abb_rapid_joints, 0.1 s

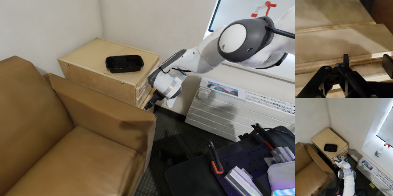R joints -2 89 18 -70 41 167 -88, 654 170 -223, 19 43 -88, -71 68 18, 60. Camera 59 438 504, 65 -28 -71, -34 -94 6
MoveAbsJ [-2.0,89.1,18.0,-70.4,40.5,167.3,-87.6], vmax, fine, tool0;
g_MoveTo 59.8;

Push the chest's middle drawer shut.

MoveAbsJ [-2.8,91.4,21.1,-66.8,40.8,167.8,-89.9], vmax, fine, tool0;
g_MoveTo 59.9;
